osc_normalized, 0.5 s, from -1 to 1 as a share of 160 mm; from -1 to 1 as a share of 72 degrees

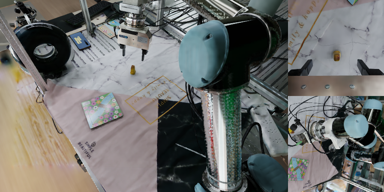R 680 -17 111, -14 20 -97, 84 54 0, 89. Camera 128 376 696, 46 -39 -80, -63 -78 3

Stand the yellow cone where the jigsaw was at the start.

[0.001, -0.004, -0.002, 0.000, 0.000, 0.000, -0.62]
